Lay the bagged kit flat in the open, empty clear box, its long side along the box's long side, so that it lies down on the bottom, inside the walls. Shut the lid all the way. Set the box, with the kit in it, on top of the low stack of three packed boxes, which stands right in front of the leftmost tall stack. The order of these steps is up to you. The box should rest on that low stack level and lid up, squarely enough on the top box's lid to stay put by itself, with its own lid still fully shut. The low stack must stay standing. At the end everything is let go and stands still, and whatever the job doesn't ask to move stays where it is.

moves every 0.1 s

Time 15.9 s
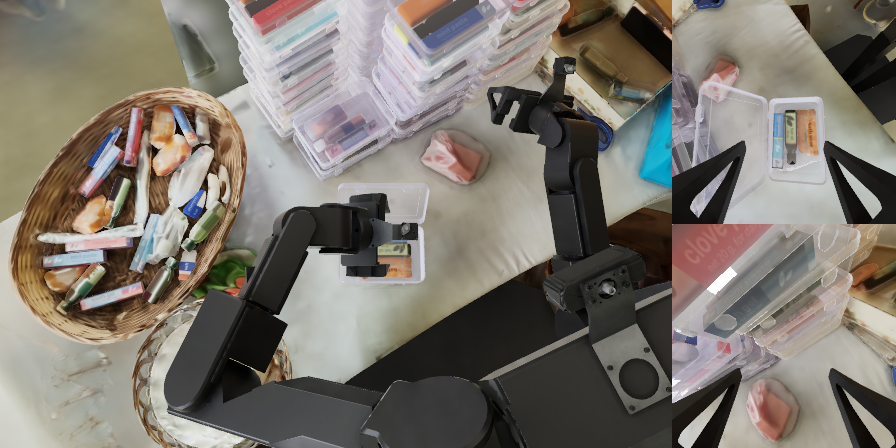C575 R582778384469563571592540505099e618777281 L525783318552585512498515401089e455732257

L494456506510498505500
L497469519507500503500
L500486541503499501500
L503498555
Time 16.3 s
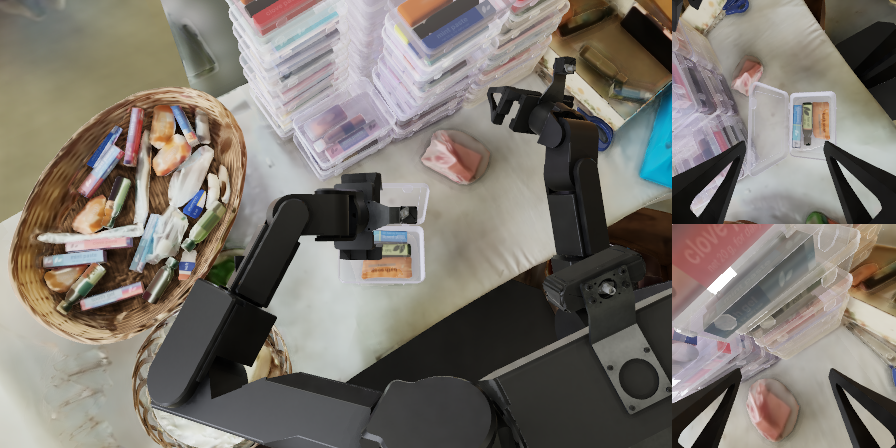C575 R582778384469563571592540505099e618777281 L521769328546586522500524403089e452724260

L504512548
L500524532
L500533509
L501539497
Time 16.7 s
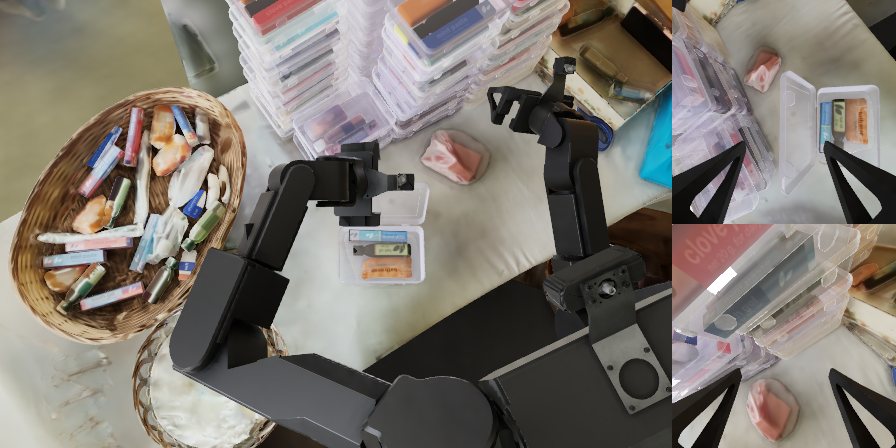C575 R582778384469563571592540505099e618777281 L521775340545586523500526404089e457727270

L505528478
L507514468
L506502461e494510465
L500501455e491506459
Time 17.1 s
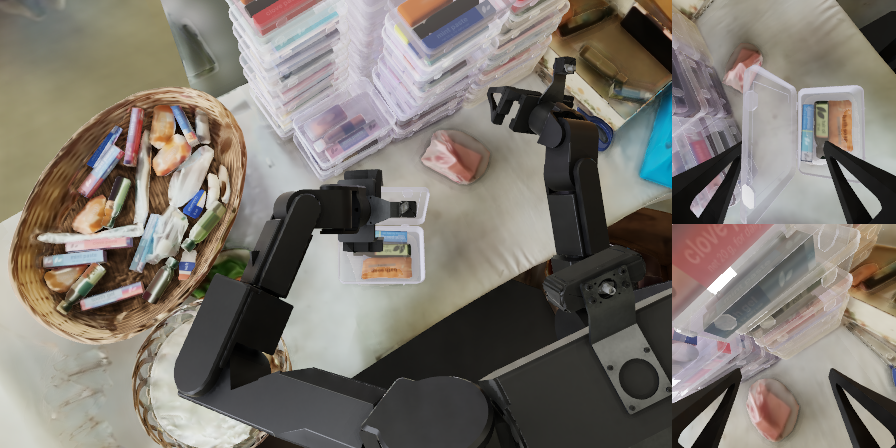C575 R582778384469563571592540505099e618777281 L522783329545586522501525403089e457733260

L502501460
L504500467
L504498480
L503499485
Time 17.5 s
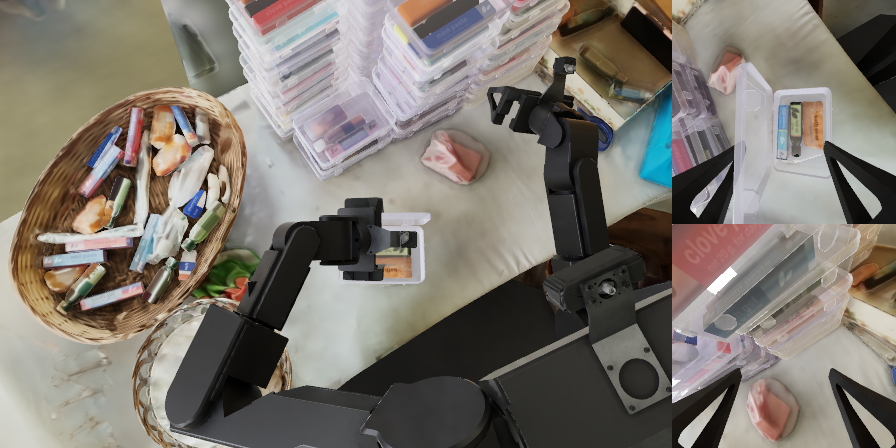C575 R582778384469563571592540505099e618777281 L522784318546586522500524403089e454733251

L502492492
L501486496
L500471501
L499459505
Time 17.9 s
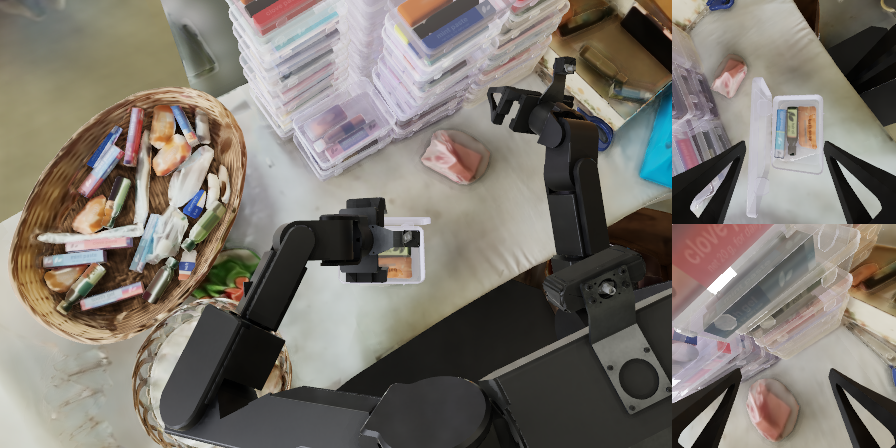C575 R582778384469563571592540505099e618777281 L523778317548586520501522402089e453732251

L498466496
L501481482499502501500
L502500459493502500460
L502511450492502500460
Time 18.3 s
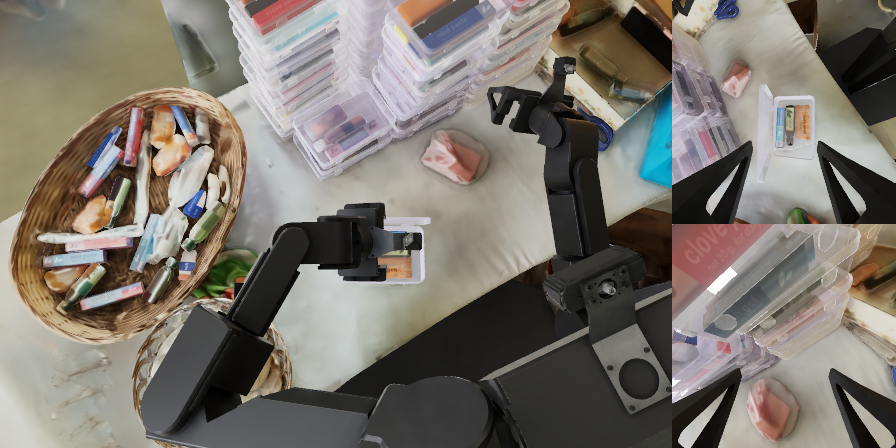C575 R582778384469563571592540505099e618777281 L522768311546587519501521402063e449725249

L503530456489502499460
L505545469488502499468
L502552490489500500483
L504554500488499499500
